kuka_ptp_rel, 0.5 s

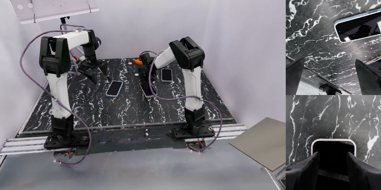R joints 30 108 61 -1 11 12, 404 -104 31, 66 16 -74, 24 -97 0, 46. L joints -18 108 97 -78 0 -74, 321 167 137, -1 0 -100, 83 -56 0, 84. Camera -503 -10 719, 75 -6 -66, -9 -100 0

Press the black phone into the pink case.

R: PTP_REL {A1 1.82, A2 -11.17, A3 -6.57, A4 -2.12, A5 1.97, A6 1.71}
R: GRIP(45.8)
L: GRIP(84.7)
